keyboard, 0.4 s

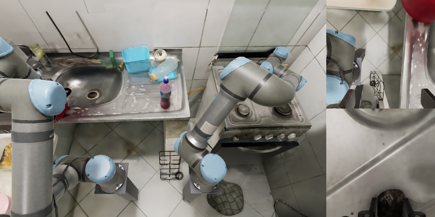R 639 966 757, 0 100 0, 53 0 85, 36. L -396 581 354, 0 100 7, -8 -7 99, 88. Camera 981, 0 85 53, 100 0 0

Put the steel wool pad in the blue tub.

R> d1 r1 x35 L> x1
